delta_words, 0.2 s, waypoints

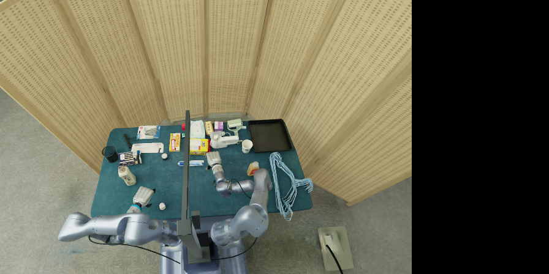R -11 1278 618, -55 83 9, -1 -11 99, 66, tips -14 84 140, -18 141 150, -25 79 87, -35 84 69, -49 88 54. L -342 1263 384, 16 97 18, 22 -22 95, 59, tips -13 77 142, -4 125 160, 12 71 99, 28 78 86, 43 81 74. Camera 1384, -1 84 54, 100 2 0

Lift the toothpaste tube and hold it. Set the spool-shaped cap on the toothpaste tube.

R left 59 down 17 away 22 tipnear 3 ccw 2 tipright 2 close 1 L right 24 down 22 near 9 tipnear 5 cw 5 tipleft 4 close 1
